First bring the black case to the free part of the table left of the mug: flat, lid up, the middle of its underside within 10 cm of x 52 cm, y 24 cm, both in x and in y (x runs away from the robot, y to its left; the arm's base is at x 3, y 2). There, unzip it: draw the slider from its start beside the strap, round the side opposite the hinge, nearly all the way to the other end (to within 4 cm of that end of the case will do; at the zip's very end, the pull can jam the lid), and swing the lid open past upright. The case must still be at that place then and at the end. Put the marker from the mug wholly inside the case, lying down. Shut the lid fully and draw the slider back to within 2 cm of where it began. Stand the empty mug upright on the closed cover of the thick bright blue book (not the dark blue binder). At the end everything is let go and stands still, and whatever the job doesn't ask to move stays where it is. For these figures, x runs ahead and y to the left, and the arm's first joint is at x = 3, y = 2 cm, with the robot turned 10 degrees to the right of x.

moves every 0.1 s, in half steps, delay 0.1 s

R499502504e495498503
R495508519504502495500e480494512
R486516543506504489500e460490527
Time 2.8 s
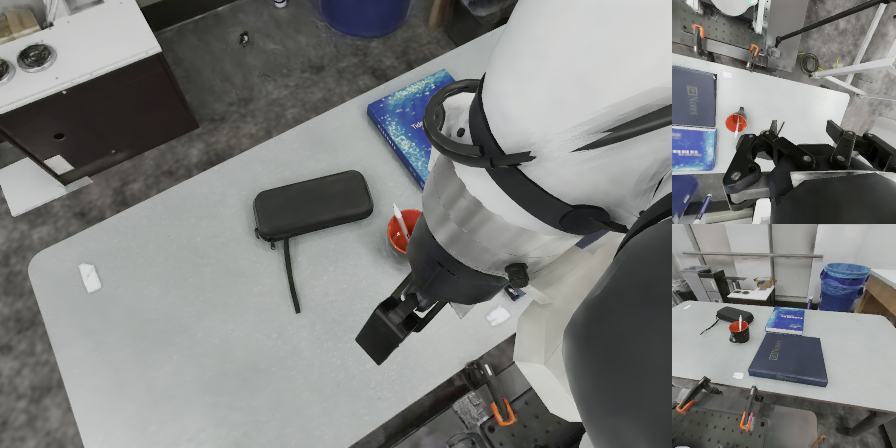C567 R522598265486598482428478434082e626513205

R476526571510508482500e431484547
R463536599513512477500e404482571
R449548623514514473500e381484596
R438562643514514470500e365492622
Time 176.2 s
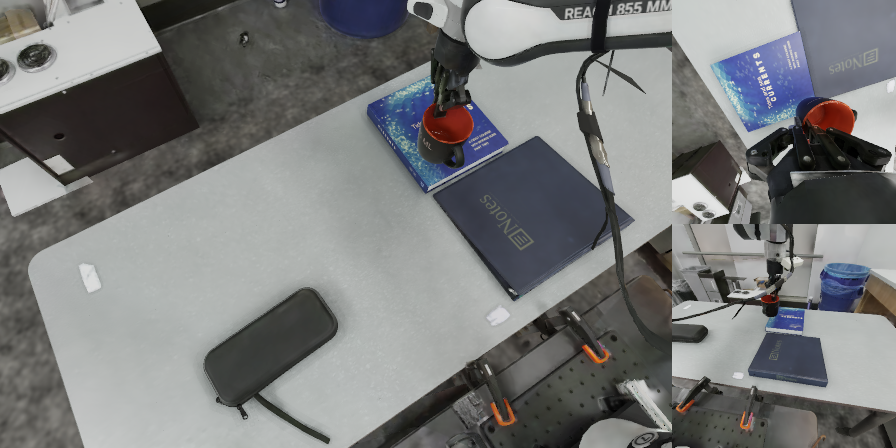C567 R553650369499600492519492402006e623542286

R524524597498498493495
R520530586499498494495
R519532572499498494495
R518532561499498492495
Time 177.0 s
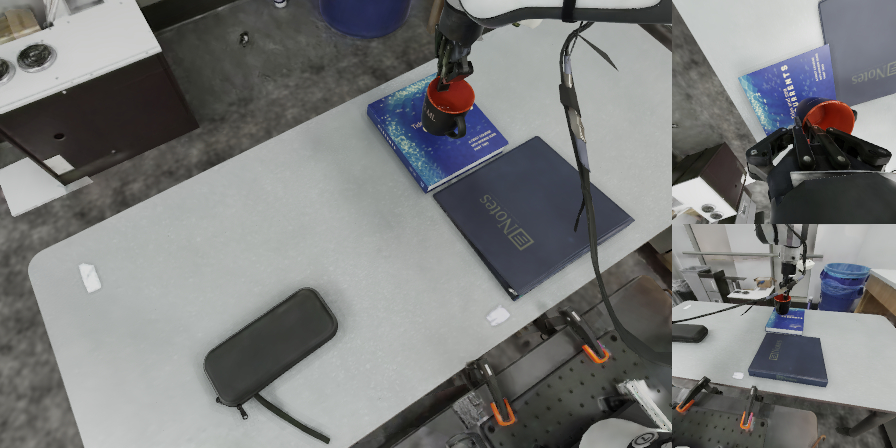C567 R556654387497600491519492402006e619555294

R514532521500496490495
R513532519500496490495
R513530519500498490495
R513526519500498490495
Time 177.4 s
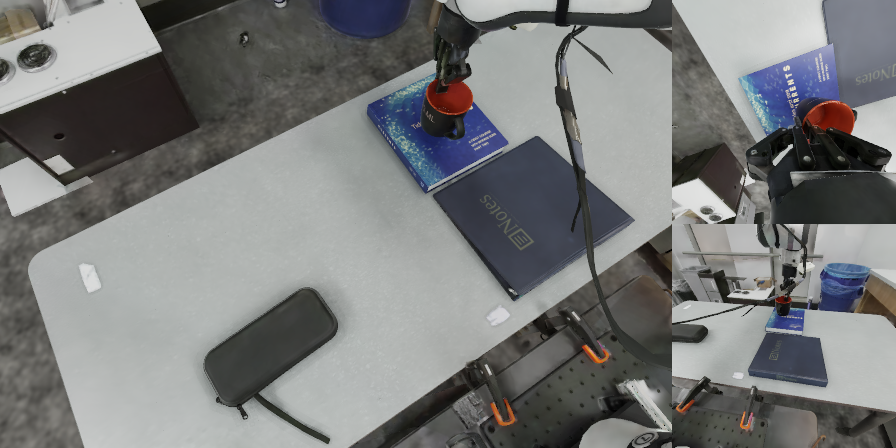C567 R556657387498600491519491402006e619557295

R512520517502498491495
R510516516502498491495
R511512514502498491495
R511512514502498491495
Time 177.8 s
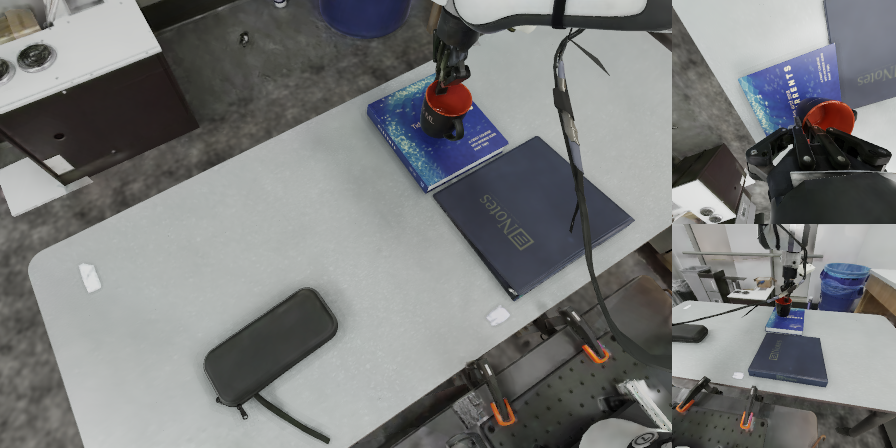C567 R557658388498600490519491402006e618558296

R511512514502498491495
R510512510501498493495
R505510507499498494495
R503504503
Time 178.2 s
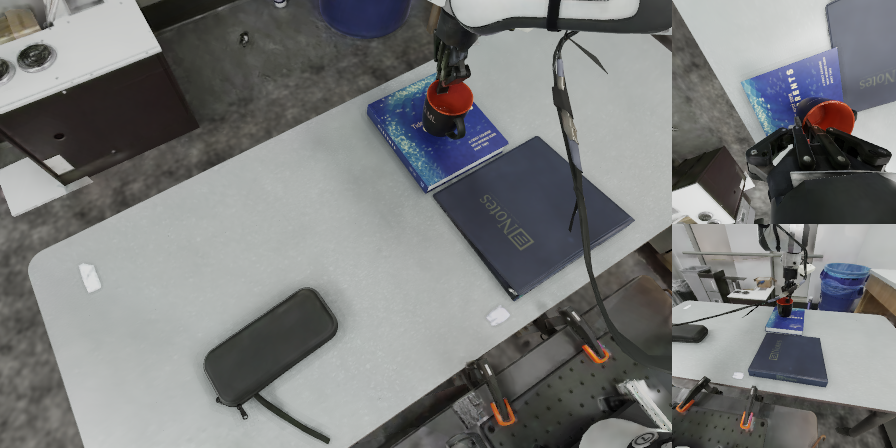C567 R558659389501600492519492402006e617559296

hold
hold
hold
hold
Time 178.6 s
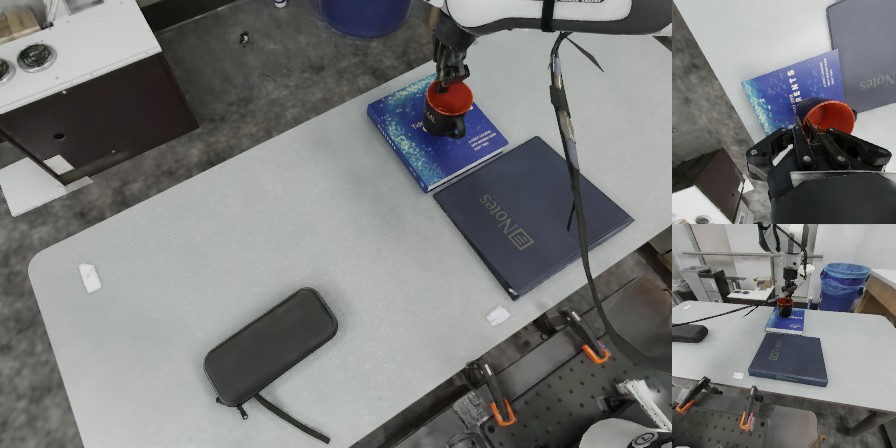C567 R558660390502600491520491402006e616560297

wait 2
R500512497
R500526497
R500532497
R498536499
R497532500
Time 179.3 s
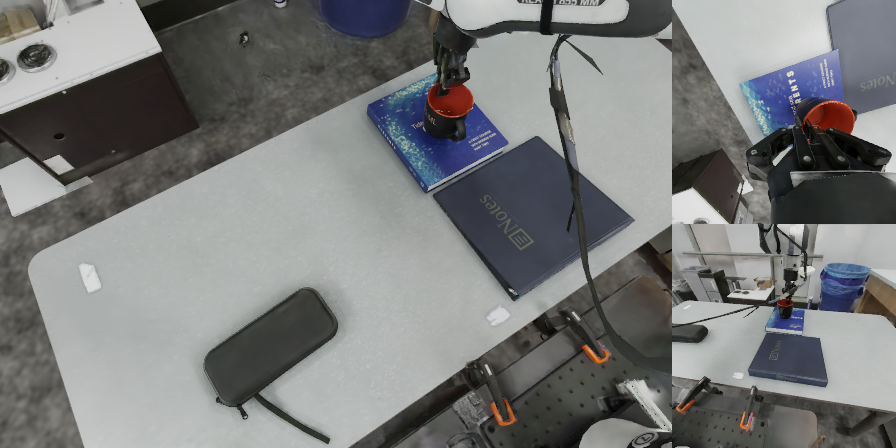C567 R559662389502599490520490402006e616561297

R495526503
R492520507
R491514508
R491510508
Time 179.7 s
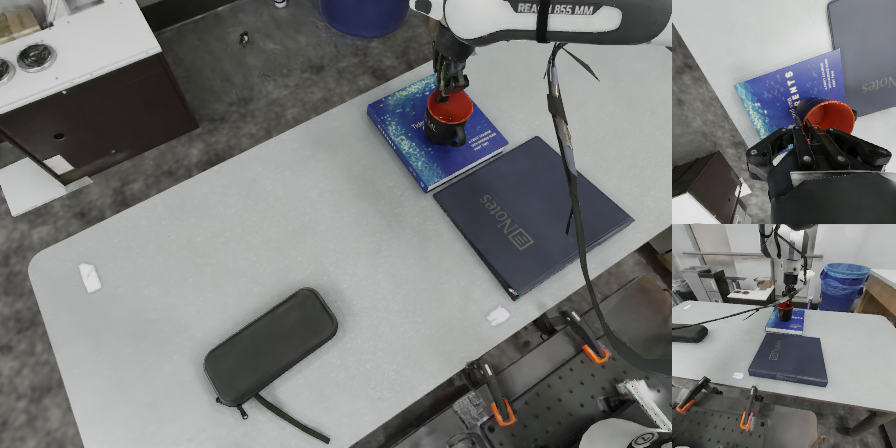C567 R559665388503599489520489403006e616563298

R491506508
R491506508
R491506508
R491506508506500502527
R492506507504500501527
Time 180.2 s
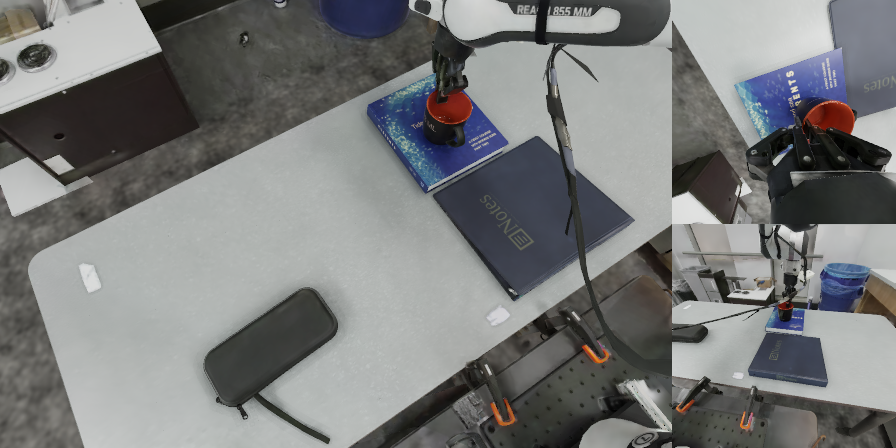C567 R559666389502599490520489403006e616563298

R496506502502500501526
R500506500500502500517
R501506498500502500509
R501506498
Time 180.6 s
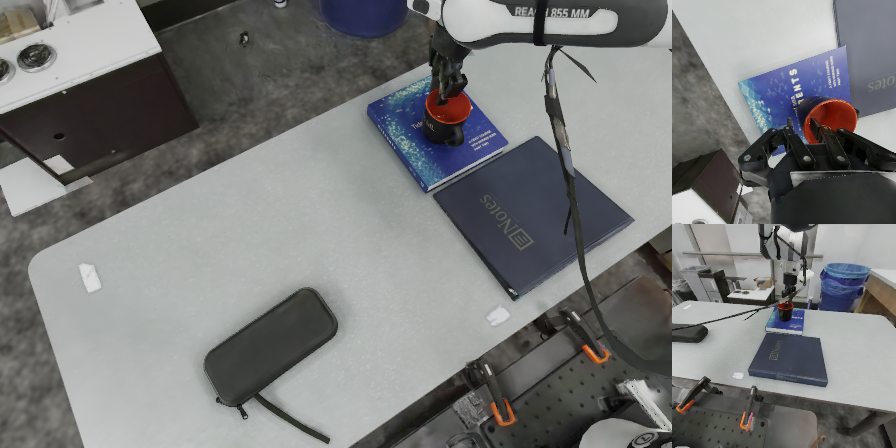C567 R558666390502600491520491403033e616563298

R500504497
R498502496
hold
hold
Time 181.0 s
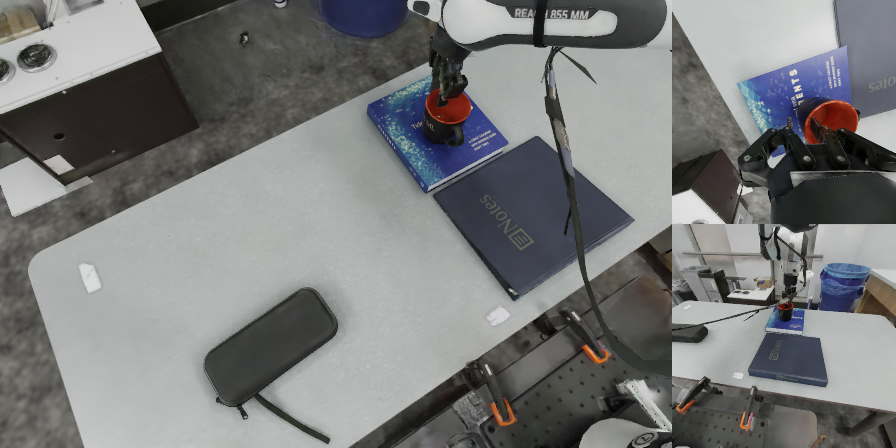C567 R558666390502600491520491402033e616563298

hold
hold
hold
R499472502
R499444504
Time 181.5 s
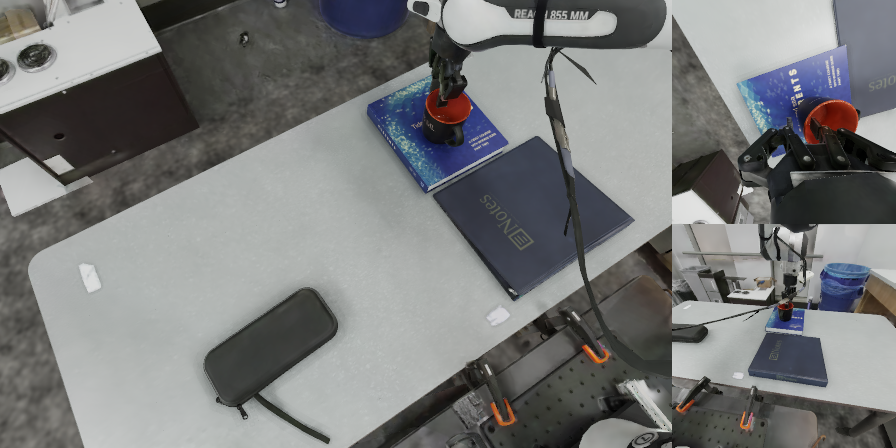C567 R558667390502600491520491402033e616563298

R501418506
R502398504
R506388499496500499505
R507386498496500499505
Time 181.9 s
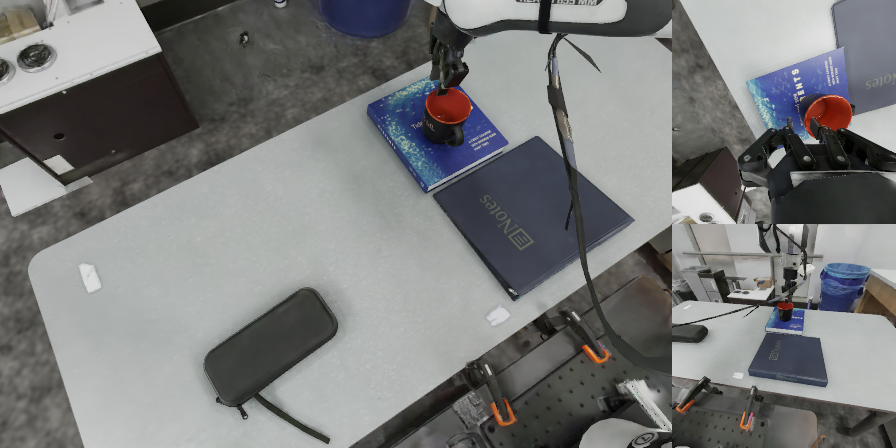C567 R557658392501600494519493402033e616560297

R507390495493498499505
R507394495493498499500
R506424492493496499500
R506452492494494501500
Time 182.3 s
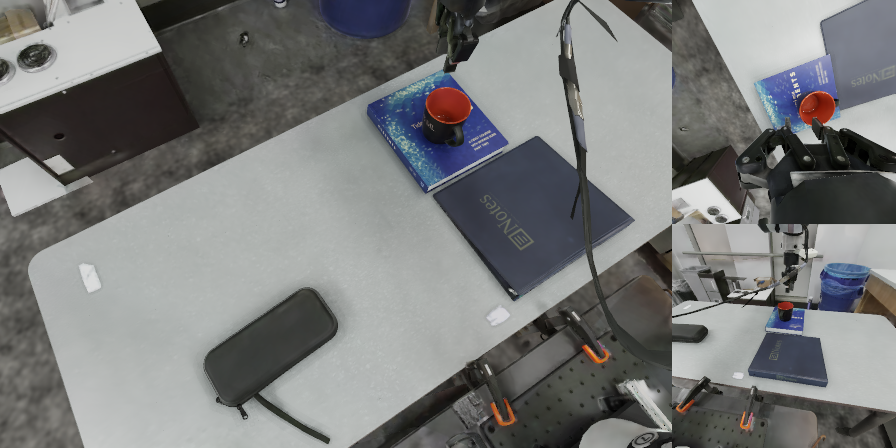C567 R557643393502600494517494402039e615556295

R505476491493494502500
R504488488493494502500
R504490488492494501500
R504490488492494501500
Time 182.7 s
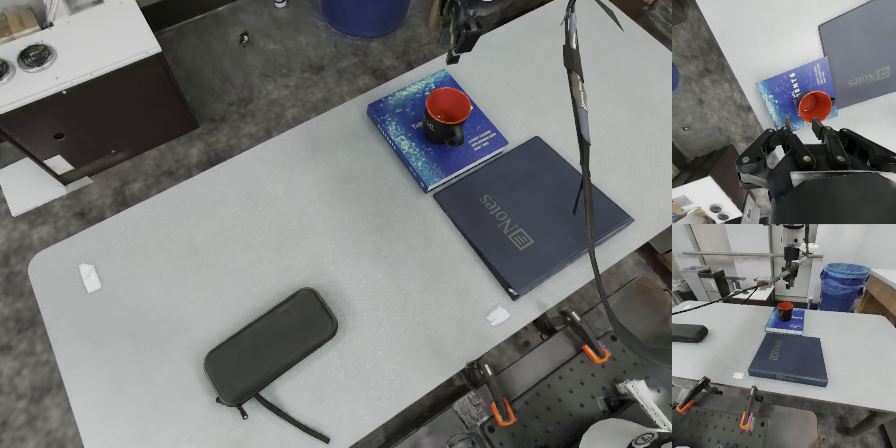C567 R557640393502600494518493402039e614554294

R503490493494496501500
R501492498
R500494500
hold
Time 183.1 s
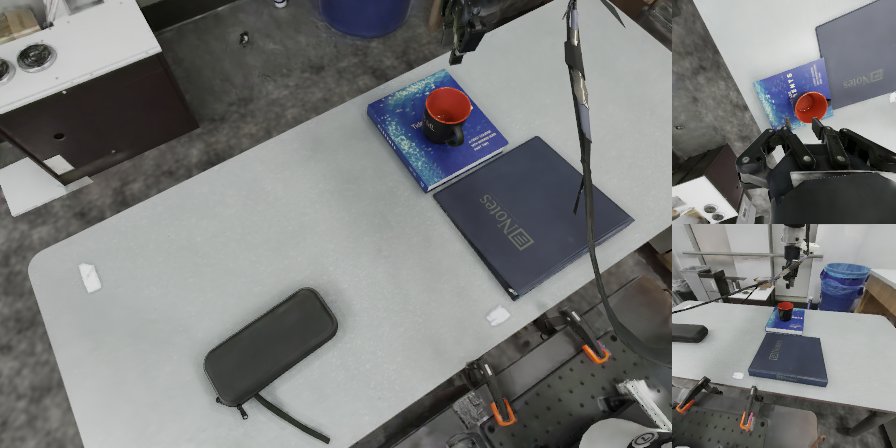C567 R558639392502600491519491402039e614554294

hold
hold
hold
hold
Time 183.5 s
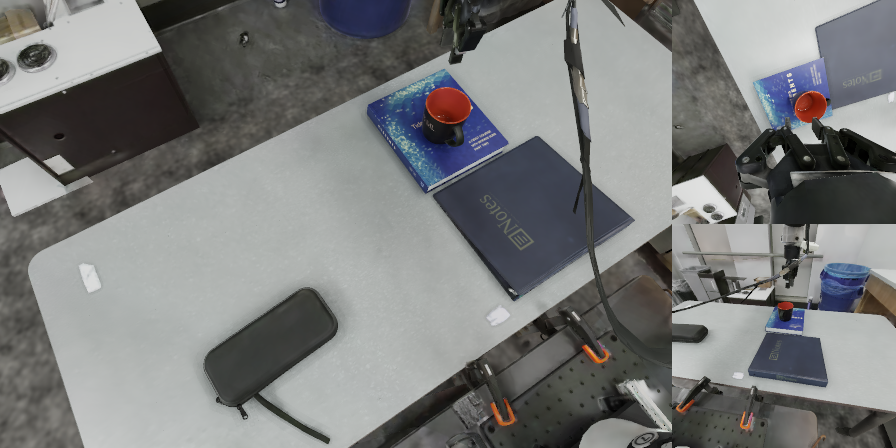C567 R557639392502600491520491402039e614554294

hold
hold
hold
hold
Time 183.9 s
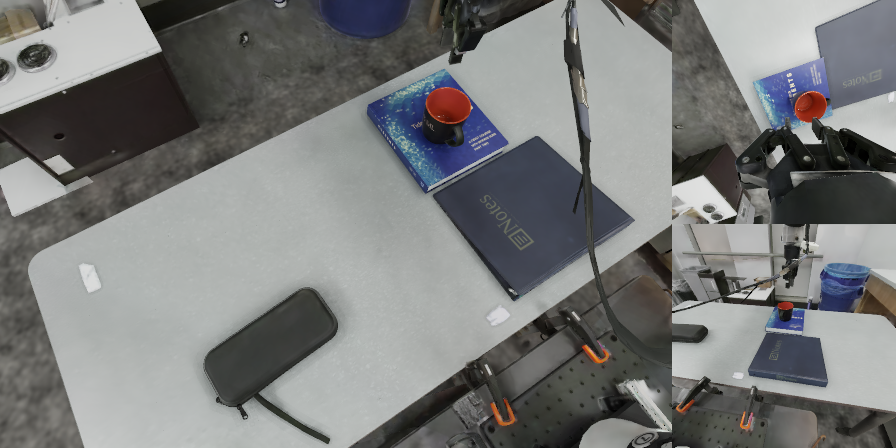C567 R557639392502600491520491402039e614554294

hold
hold
hold
hold
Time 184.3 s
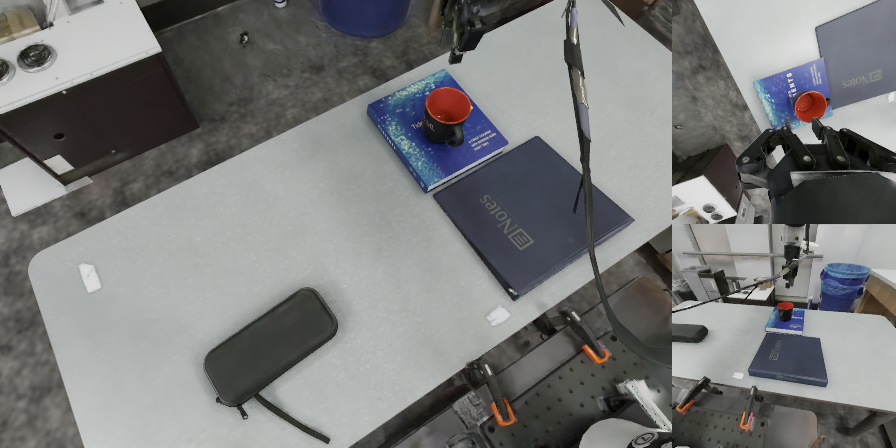C567 R557639392502600491520491402039e614554294

hold
hold
hold
hold
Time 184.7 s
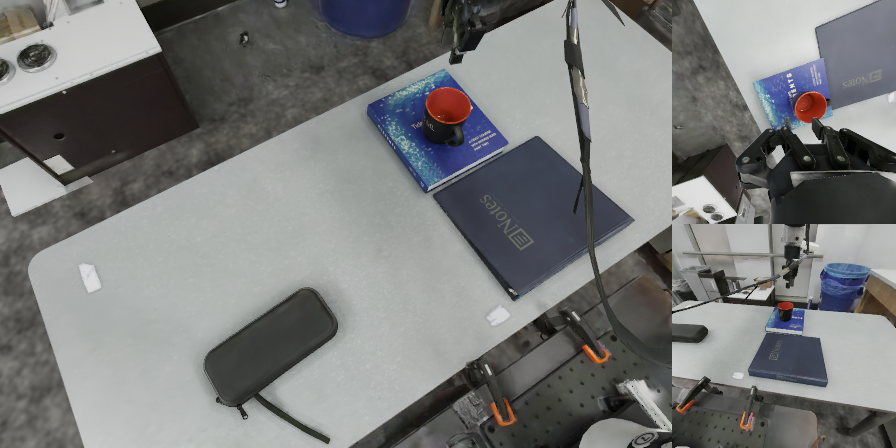C567 R558639392502600491520491402039e614554294

done
